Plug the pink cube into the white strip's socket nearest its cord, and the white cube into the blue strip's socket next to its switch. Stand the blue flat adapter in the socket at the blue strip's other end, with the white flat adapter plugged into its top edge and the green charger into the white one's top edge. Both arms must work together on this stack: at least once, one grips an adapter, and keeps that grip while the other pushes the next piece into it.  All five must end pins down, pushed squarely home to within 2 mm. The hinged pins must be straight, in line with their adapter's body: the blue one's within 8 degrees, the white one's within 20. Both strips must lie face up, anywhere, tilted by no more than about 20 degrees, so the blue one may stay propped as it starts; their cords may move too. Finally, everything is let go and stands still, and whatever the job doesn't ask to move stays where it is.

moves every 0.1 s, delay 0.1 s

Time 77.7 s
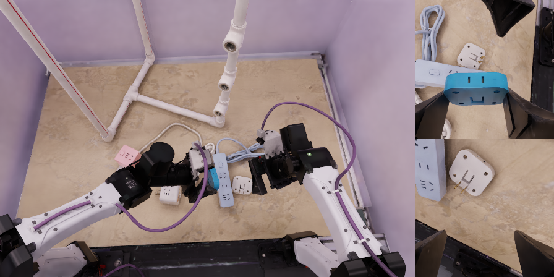C566 R544705306464592517588528539081 L507688306590540514523484404065

R504496498491503516500 L517516492523501494490
R504496498492504516500 L519520490522501495490
R501494498494502515500 L518520494520499495490
R501494499494503515500 L517522494519499496490
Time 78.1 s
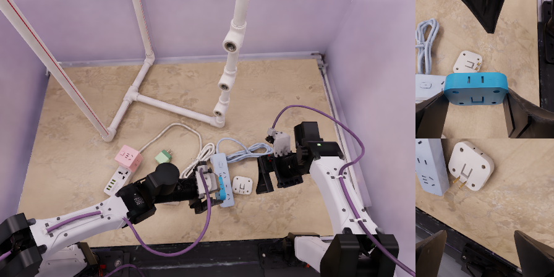C566 R547707305453588508585544529081 L513693300593533517517503401065

R501495499495503513500 L514521494516499496490
R498493500497502510500 L509511500512497496490
R496490501500501507500 L506510504510497496490
R495490501500500505500 L503511505508497497490
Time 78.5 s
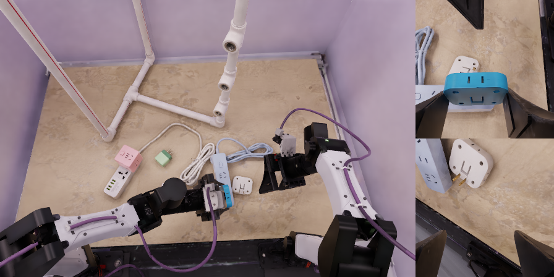C566 R549708305445584504582552523081 L517699297594529518514514402065

R495490501500500505500 L502516503506497499490
R496490501500500504500 L500520501505498500490
R496491502500501504500 L500518500505498500490
R497492502500501503500 L500517500505498500490
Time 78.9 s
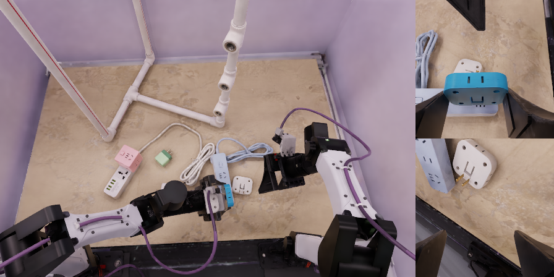C566 R549708305444583504581554524081 L518700298594527520515518403065

R498495501 L500517500504498500490
R499497500 L500516500504498500490
L499514500503498500490
L498511500503498500490
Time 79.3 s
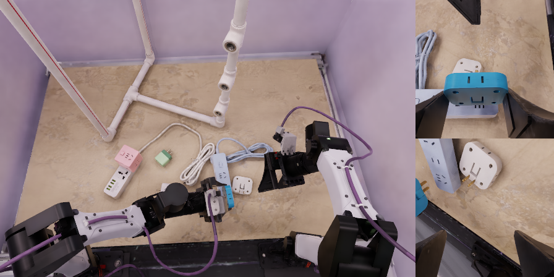C566 R548706305442581505580556523081 L519703298594526520515520403065

L497509500502498500490
L497509500
L497510500
L497510500
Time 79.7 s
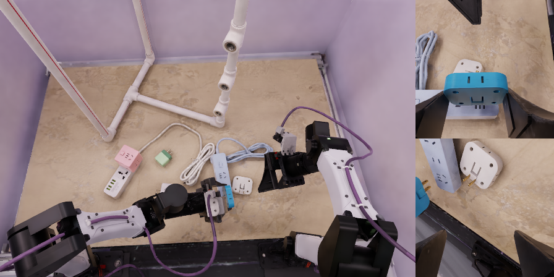C566 R548706305442581505580556523081 L519703298595525521516521404065

L499507501
L499502501
hold
hold
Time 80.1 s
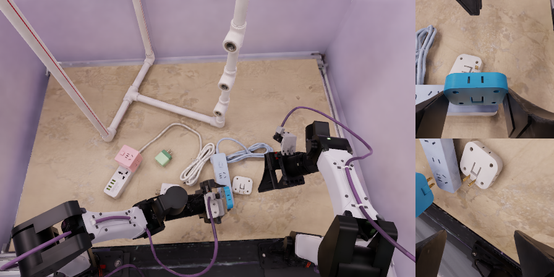C566 R548706305442581505580556523081 L518706298594526522517522404065

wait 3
L501501499
L501503500500502500490
L502504500
L502505501500503500490
L501506501
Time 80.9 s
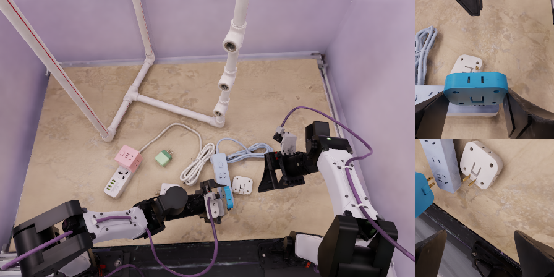C566 R548706305442581505580556523081 L518706298594526522517523404065

L501504501
L501502501
hold
hold
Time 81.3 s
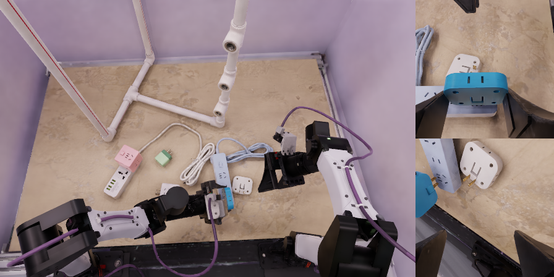C566 R548706305442581505580556523081 L519707297594526521515523404065

hold
hold
L500501502
hold
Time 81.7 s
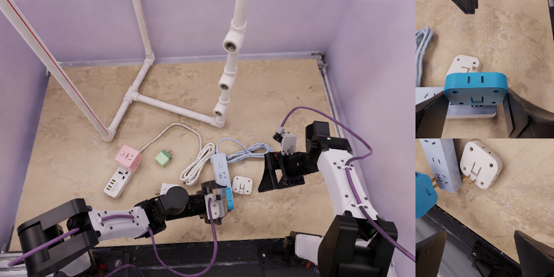C566 R548706305442581505580556523081 L519707297595525520514523404065

hold
hold
hold
hold
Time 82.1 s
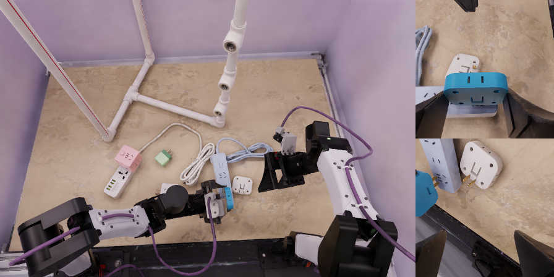C566 R548706305442581505580556523081 L519708298595526519514522404065

hold
L500500501
L499500501
L499501502
L498503502
L498506502
L498508501
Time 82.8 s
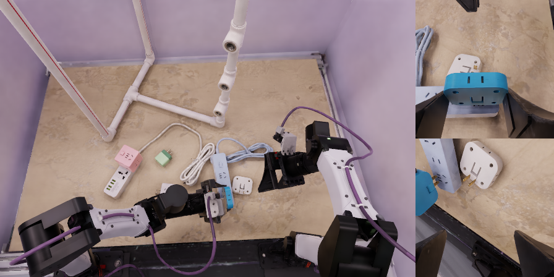C566 R548706305442581505580556523081 L519708298595525520514523404065

L498507500
L498505499
L497503499
L497502499
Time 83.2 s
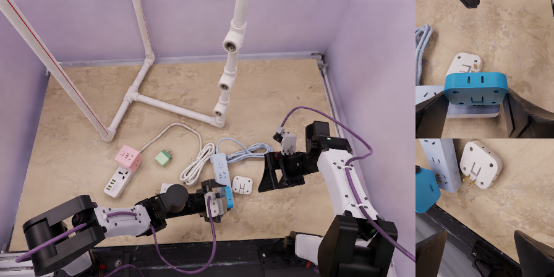C566 R548706305442581505580556523081 L519709299595525520514523404065

L497503499
L497503499
L498502499
L499501500
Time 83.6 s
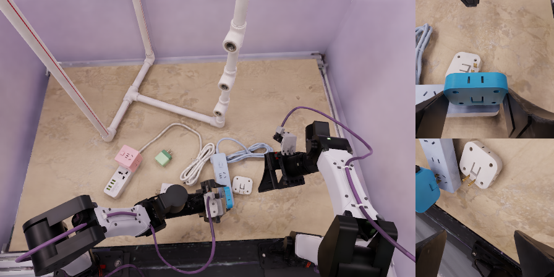C566 R548706305442581505580556523081 L519709298595525520514523404065

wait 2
L499503500
L499506501501500500490
L498508500500500499490
L497510500
L497509500500501495490
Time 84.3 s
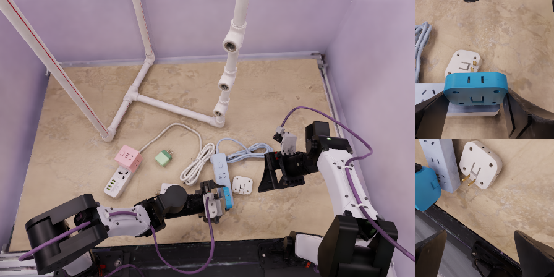C566 R548706305442581505580556523081 L518711298595525520514523404065

L497508501500502493490
L497511500499502495490
L496513500
L496514499496499502490
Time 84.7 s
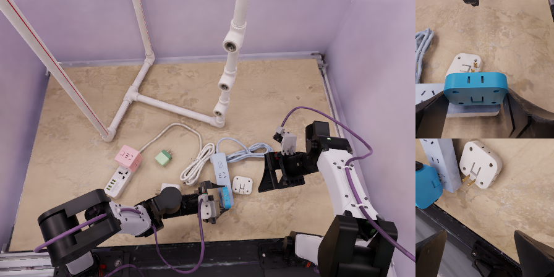C566 R548706305442581505580556523081 L518711299597517518513525404065

L495516499495499505490
L496516499493498506490
L496516500492498507490
L496516499493498506490
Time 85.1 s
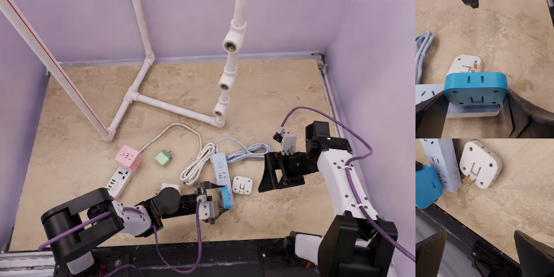C566 R548706305442581505580556523081 L518711299597515517513525404065

L496516499495498506490
L495516499497499505490
L495516498499499504490
L495516498499499504490
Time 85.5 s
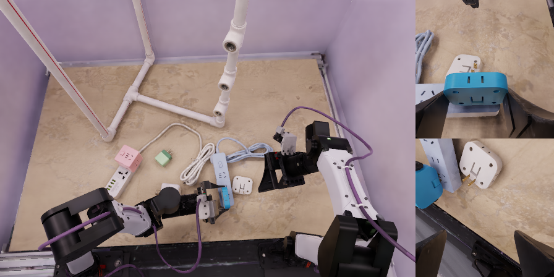C566 R548706305442581505580556523081 L518711299597515517513525404065

L496516498498499505490
L496516499497499506490
L496516500495498506490
L496516500495498506490
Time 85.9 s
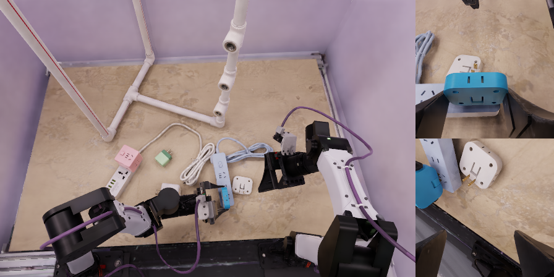C566 R548706305442581505580556523081 L517711299597514517514525404065

L496516500496499506490
L496516499496499506490
L496516499496499506490
L496515499496499506490
L497515499496499506490
L497513499496499505490
L497513499496499505490
L497513499496499505490
L497512499497499505490
L496512499497499505490
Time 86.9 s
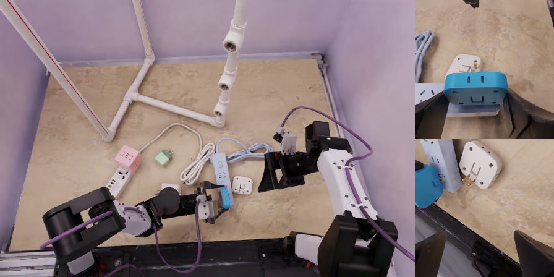C566 R548706305442581505580556523081 L518711299597515518514524404065

L496512499497499505490
L496512499497499505490
L496512499497499505490
L496512499497499505490
L496512500497499505490
L496514499496499505490
L495515499495498506490
L495516499496498506490
L495517499496498507490
L494517499499499506490
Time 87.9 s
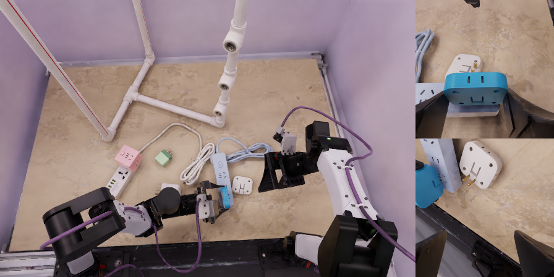C566 R548706305442581505580556523081 L518711299597515518514524404065

L494517498502499504490
L494517498502499504490
L494517498501499504490
L493517498499499506490
L493517498498499507490
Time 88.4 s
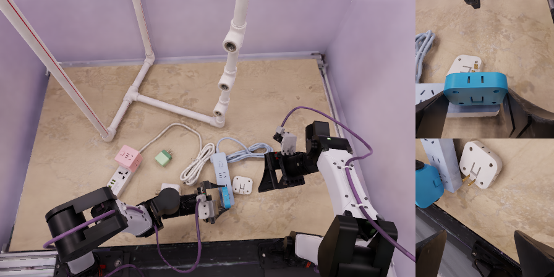C566 R548706305442581505580556523081 L518712299597513518514524404065

L493517498498499507490
L493517498498499507490
L493517498498499507490
L493517498498499507490
L493517498498499507490
L493517498498499507490
L493517498498499507490
L493517498498499507490
L493517498498499507490
L493517498498499507490
L493517498498499507490
L493517498498499507490
L493517498498499507490
L494517499497499507490
L494517499495498508490
L495517499495498508490
L495518499495498508490
L494518498498499506490
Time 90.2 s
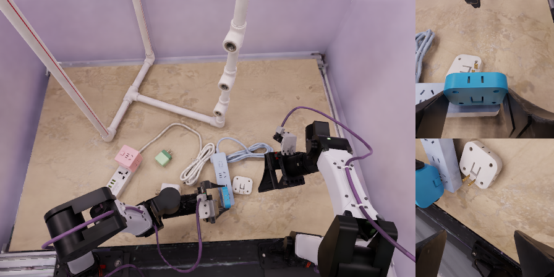C566 R548706305442581505580556523081 L518712299597514518514524404065

L494518497501499505490
L494518497501499505490
L494517498501499505490
L494517498499499506490
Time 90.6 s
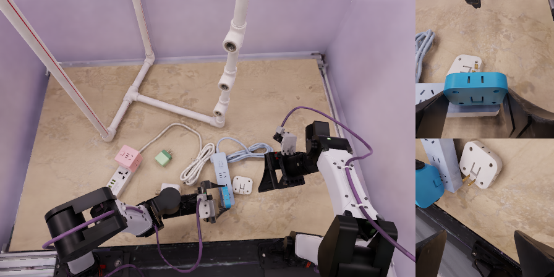C566 R548706305442581505580556523081 L518712299597514518515524404065

L494517498498499506490
L494518498498499506490
L494517498498499506490
L494517498498499506490
L494517498498499506490
L494517498498499506490
L494517498498499506490
L494517498498499506490
L494517498498499506490
L494517498498499506490
L494517498498499506490
L494517498498499506490
L494517498498499506490
L494517498498499506490
L494517498497499507490
L494517499496498508490
L495517499496498507490
L495517499496498507490
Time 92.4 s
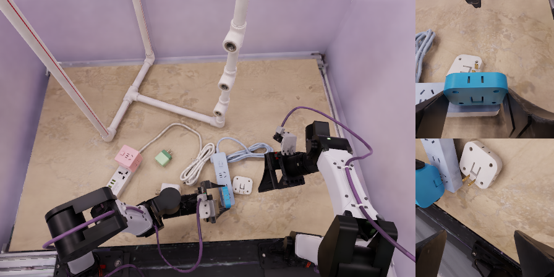C566 R548706305442581505580556523081 L518712299597514519515524404065

L496513498499499504490
L496513497502500503490
L496513497502500503490
L495513497502500503490
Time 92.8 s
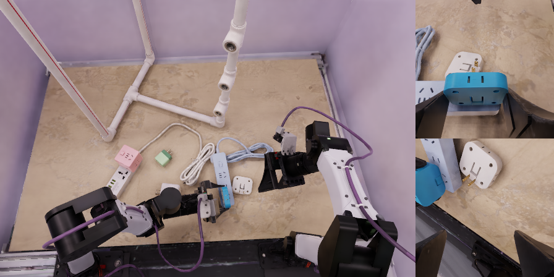C566 R548706305442581505580556523081 L518713299597515519515523404065

L495513497500499505490
L495513497498499505490
L495514497498499505490
L495513497499499505490
L495513497499499505490
L495513497499499505490
L495513497499499505490
L495513497499500505490
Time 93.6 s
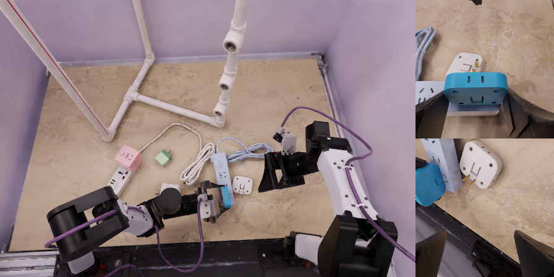C566 R548706305442581505580556523081 L518713300597515520516524404065

L495513497498500505490
L495513497498500505490
L495513497498500505490
L495513497498500505490
L495514497499500505490
L495513497499500505490
L495513497498500505490
L497503498499500503490
L500493500500500500490
L500494499
L500494499
L500491499500500499521
L500489499501500499521
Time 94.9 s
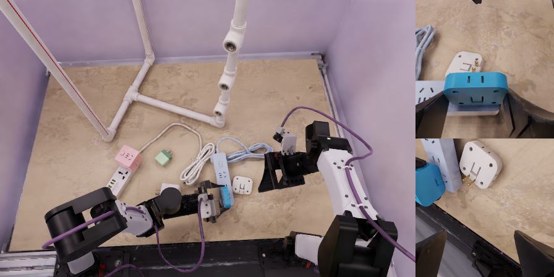C566 R548706305442581505580556523081 L518713299597517520516523404065

L501487499501500498519
L504477502504500494500
L505477502504500493500
L505477502504500493500
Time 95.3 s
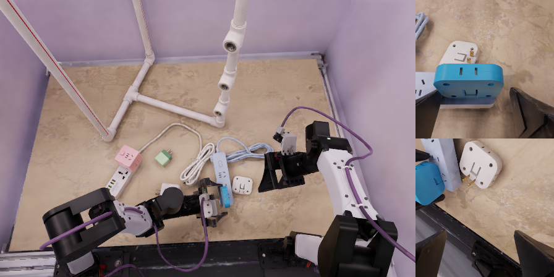C566 R548706305442581505580556523081 L517716299596522519514521403085

L505477502504500493500
R499498500495506500500 L496472501504500493500
R498495501491513499500 L487468499504500493500
R496494502486519499500 L480464498504500492500
R495493504484523498500 L479459498505501491500
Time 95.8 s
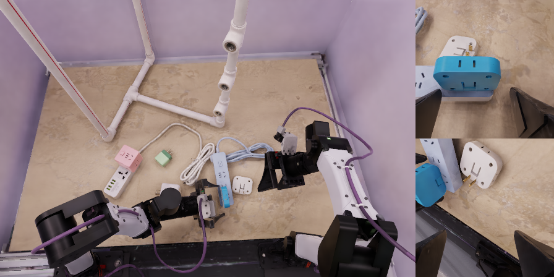C566 R547705305442581505581557516081 L513716298595525520515520403085

R493496504483524497500 L490461500506502490500
R492498504483525497500 L499466499506503490500
R491501504483525497500 L506473498506504490500
R492502504483526497500 L507477498505504491500
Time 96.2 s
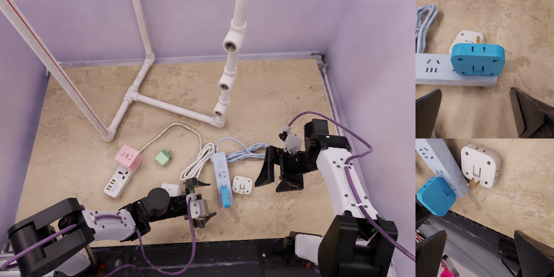C566 R546704306445583504583555489081 L507712298594525522518520404085

R493505506484526497500 L508475498506504490500
R493507506485526497500 L508475499506504490500
R493509506485526497500 L508475500506504490500
R493511504484527497500 L507475501506503490500
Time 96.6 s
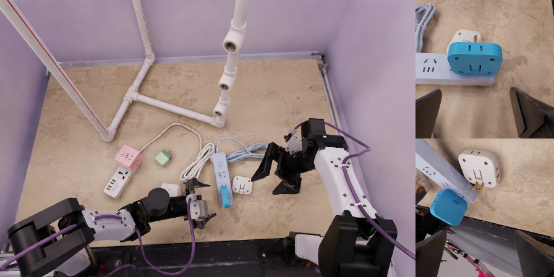C566 R543704307448585504578549461081 L507712297595525521516519403085

R493513502484527496500 L506478501505502491500
R494514502485527496500 L505481503505501493500
R494514502485527496500 L503486503504500495500
R495513503486528496500 L502491503503499497500
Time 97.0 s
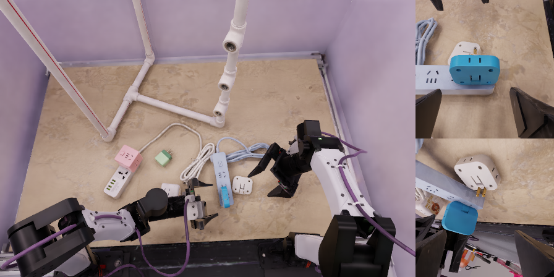C566 R541706307452587503567539437081 L509708297596519519514521403085

R495512503487528496500 L501495502
R495512503488528496500
R496512503489528496500
R496511504489528496500 L499502501
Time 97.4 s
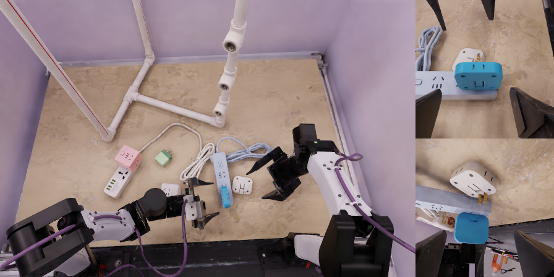C566 R540709308455589502549527417081 L509706297597516519515523404085

R497511504489529496500 L499502501
R497512504490529496500 L499501502
R498512503490529496500 L499502501
R498512503490529496500 L499502501
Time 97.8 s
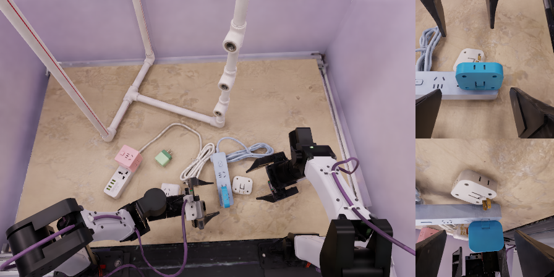C566 R538712308459591503527515405081 L509705297597515519516524404085

R499512503491529496500 L499503500
R499513503491530496500 L499503500
R500513502491530497500 L499503500
R500513503491530497500 L499503500
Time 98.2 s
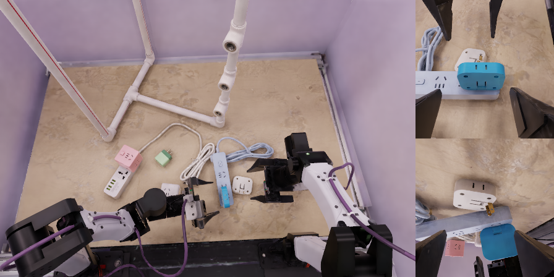C566 R537714309462592504502505400081 L509705298597515520516524404085

R501510503494522497500 L499503499
R501508503496515497500 L500503499
R502505503499508497500 L500502499
R502505501500505498500
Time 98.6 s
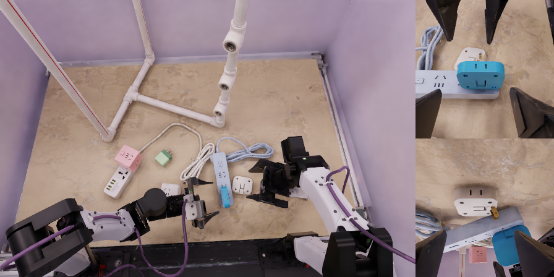C566 R537716309464593504483498402081 L509706298597516520516524404085

R502504499500502498500
R502504498
R501503498
R501502499
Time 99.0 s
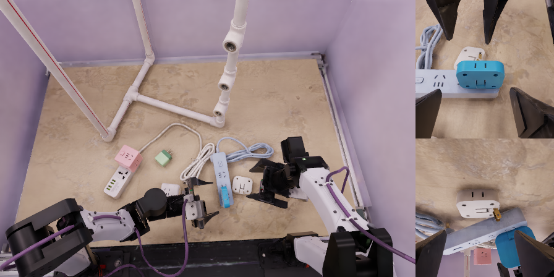C566 R537716310465594505479497402081 L509706298597516520516523404085

hold
hold
hold
hold
